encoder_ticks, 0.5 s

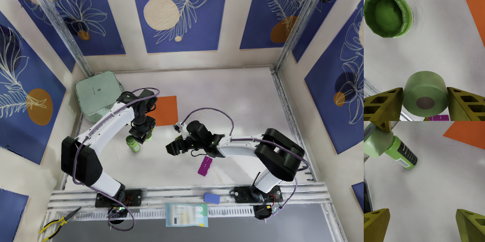R joints 53 91 41 16 -17 25, 217 62 87, 24 81 -54, 68 -54 -50, 71. L joints -29 90 77 -77 0 -87, 240 172 137, 0 -1 -100, 86 -51 0, 45. Camera -161 -7 925, 51 2 -86, -2 -100 -4
2652,3084,2512,2234,1855,2335,71,1721,3067,2925,1171,2052,1055,45

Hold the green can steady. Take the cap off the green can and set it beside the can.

2722,2977,2552,1873,2033,2586,70,1687,3116,2817,1322,2050,1210,0
